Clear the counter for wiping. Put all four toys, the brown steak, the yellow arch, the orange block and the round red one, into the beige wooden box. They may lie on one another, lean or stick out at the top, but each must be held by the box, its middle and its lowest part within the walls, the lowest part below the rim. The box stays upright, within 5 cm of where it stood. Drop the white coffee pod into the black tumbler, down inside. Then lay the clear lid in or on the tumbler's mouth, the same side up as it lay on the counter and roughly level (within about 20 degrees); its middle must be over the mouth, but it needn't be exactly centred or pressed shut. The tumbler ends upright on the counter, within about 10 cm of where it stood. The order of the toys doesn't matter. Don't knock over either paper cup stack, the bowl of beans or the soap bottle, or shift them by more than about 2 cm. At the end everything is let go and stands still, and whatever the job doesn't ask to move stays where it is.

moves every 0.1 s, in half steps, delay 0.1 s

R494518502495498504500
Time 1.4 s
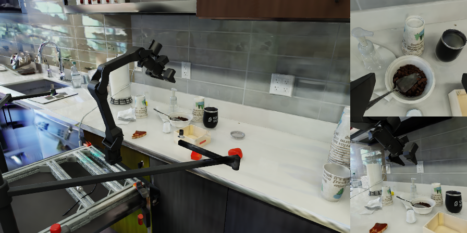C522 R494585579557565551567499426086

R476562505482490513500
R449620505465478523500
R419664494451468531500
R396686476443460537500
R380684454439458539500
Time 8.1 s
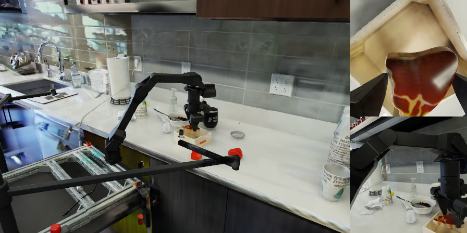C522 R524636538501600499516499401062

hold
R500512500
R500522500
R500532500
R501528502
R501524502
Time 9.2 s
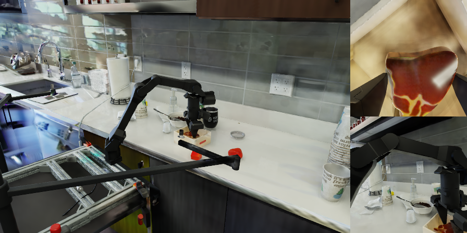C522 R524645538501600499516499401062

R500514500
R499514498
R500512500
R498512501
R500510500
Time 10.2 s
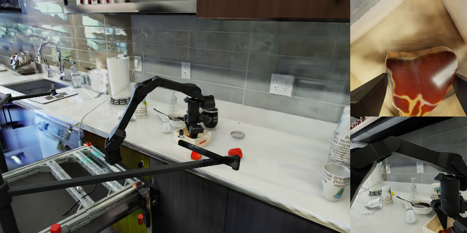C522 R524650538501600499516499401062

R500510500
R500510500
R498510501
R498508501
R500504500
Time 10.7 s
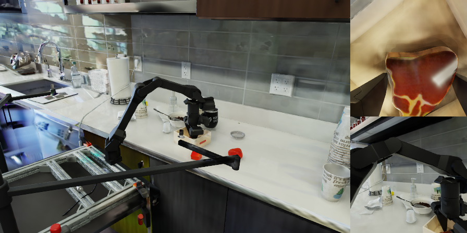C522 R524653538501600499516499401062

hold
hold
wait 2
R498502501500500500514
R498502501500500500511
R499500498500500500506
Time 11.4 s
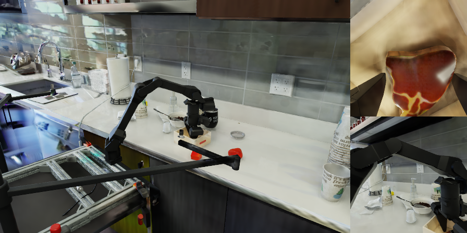C522 R524653538501600499516499401071

R500500500500500500495
hold
hold
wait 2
R500488500
R500476500
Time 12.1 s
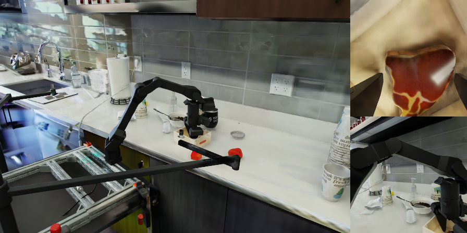C522 R524653538501600499516499401071

R500468500
R500468500
R500476500
R500478500
R500474500
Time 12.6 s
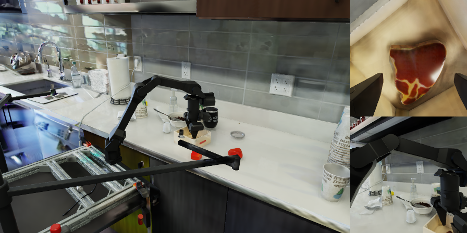C522 R524646538501600499516499401071

R499470498
R499470498
R498478501
R498476501500498497515
R500476500501500494515
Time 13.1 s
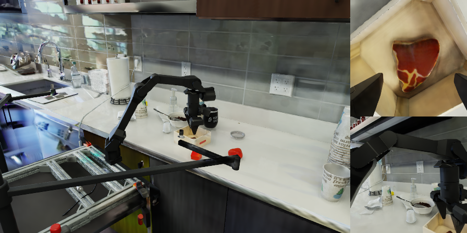C522 R524640538501600499516499401075

R500470500503500493506
R500470500503500493500
R500468500503498493500
R500476500501500494500
R500488500
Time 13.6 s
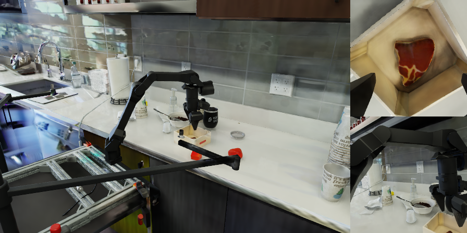C522 R524632538507600501516500401086

hold
hold
hold
R500498510500496497500
R499492540503488493500
R494486581503476490500
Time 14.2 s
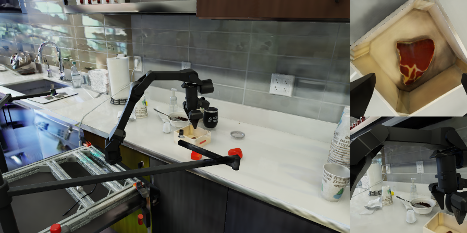C522 R524631539508600501517500402086

R485476619505466484500
R470468650508456480500
R452460673511450477500
R430456686512444476500
R406448687517442475500
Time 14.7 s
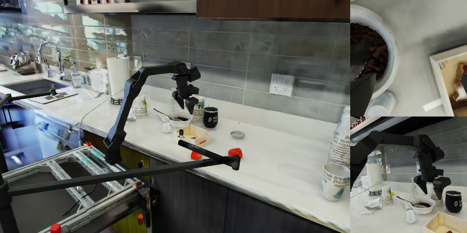C522 R517624574521597513550501413086

R382446682519442479500
R366444666520444480500
R360446644522446482500
R361450615519452486500
R376458587517460490500
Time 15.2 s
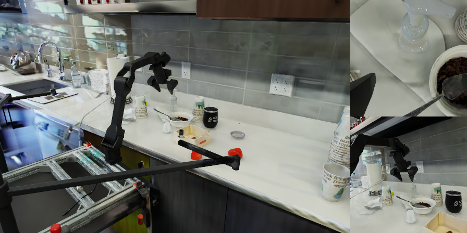C522 R485611615525588541585501447086

R403468560513472493500
R441480535509484496500
R478490514503494498500
hold
hold
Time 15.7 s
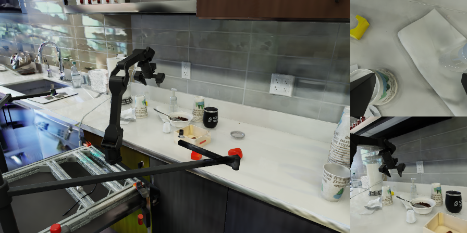C522 R468605627520583552593501463086

hold
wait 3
R492510526502494499500
R466536596509484496500
R428568666516472495500
R395592697519466496500
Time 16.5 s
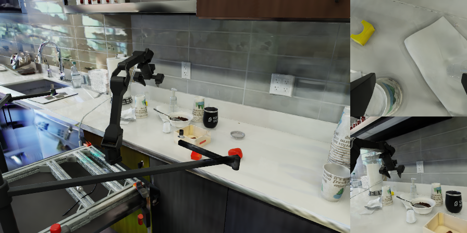C522 R464610638518581556595500470086

R383592673519468496500
R412564613512478496500
R460526547506492498500
R494500509
R503498500
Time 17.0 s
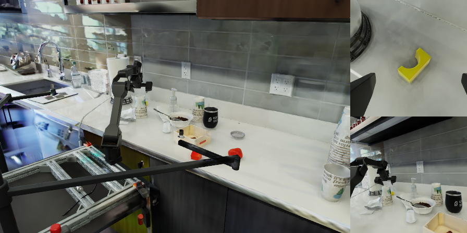C522 R443628668508575566599500489086

R501498502
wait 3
R502506506501506502500
R505522521504522505500
R509538540507540507500
R508552549513552511500
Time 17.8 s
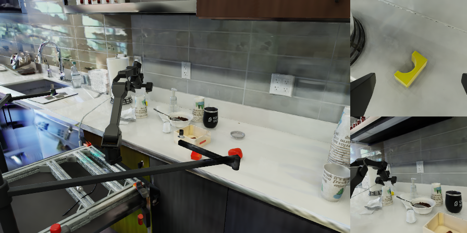C522 R445630670514573567598502478086

R507554547517556510500
R505546538519548509500
R502528523515532507500
R503512510505514504500
hold
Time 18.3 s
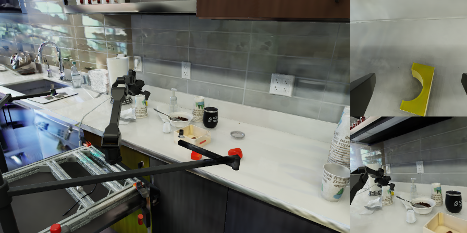C522 R445642679534567566583512445086

R501496502
hold
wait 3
R500512500500500500495
R498520501502498499495
R501532502500500500492
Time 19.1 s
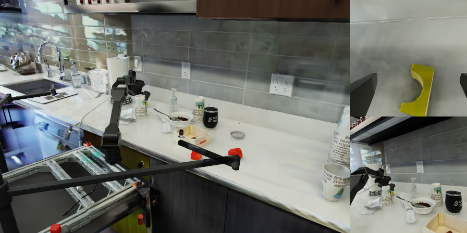C522 R446643679535567566582512444080

R501532502500500500492
R501528502500500500495
R503528500500500500496
R501524502500500500492
R498522501
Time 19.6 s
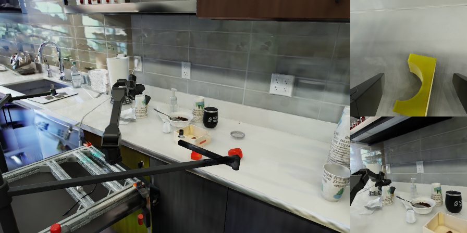C522 R446650679535567566582512445062

R498514501500500500507
R500504500
hold
R500500500500500500495
R500502500500500500495
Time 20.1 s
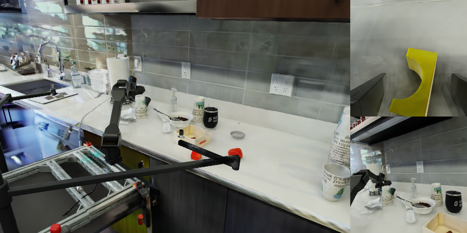C522 R446652679535567566582512445063

R500500500500500500492
R500500500500500500492
R500498500500500500492
R500500500500500500492
R500500500500500500492
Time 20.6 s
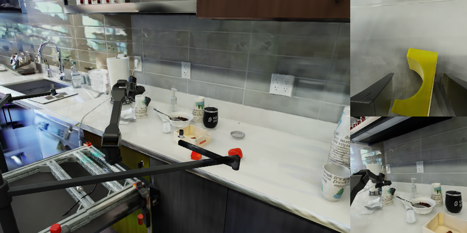C522 R446652679535567566582512445045

R500502500500500500492
R500500500500500500492
R500502500500500500492
R500498500500500500492
R500500500500500500492
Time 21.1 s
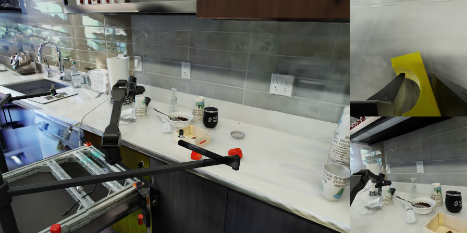C522 R446652679535567566582512445025

R500500500500500500492
R500500500500500500492
R500500500500500500495
R500500500500500500495
R500490500500500500506
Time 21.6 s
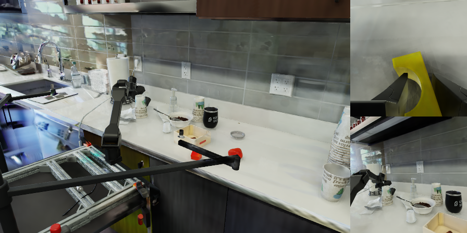C522 R446652679535567566582512445022

R502478499
R502470499
R500466500
R499468498
R500468500
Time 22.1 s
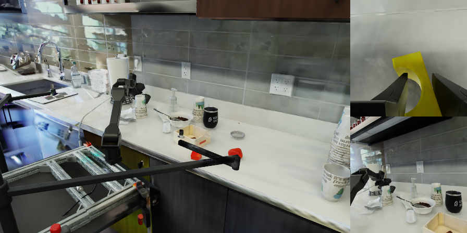C522 R446647679535567566582512445022

R500480500
R498492501
R498500501
hold
hold
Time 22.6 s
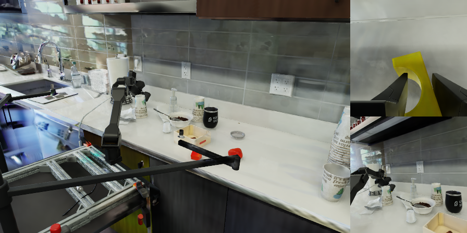C522 R446644679535567566582512445022

hold
R507490493
R527464476497502500500
R551432448496504501500
R570398420493504500500
R577384392493506500500
R575382369491506501500
